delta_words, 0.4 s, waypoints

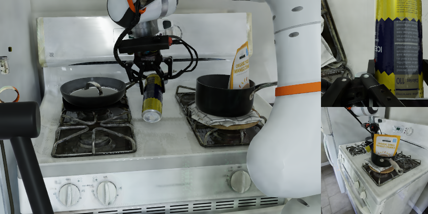R -23 395 1163, 14 99 2, -98 14 11, 56. Camera 494, 0 36 93, 100 0 0

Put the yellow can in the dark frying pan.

R right 10 up 30 away 1 tipaway 22 cw 7 tipright 6 close 40
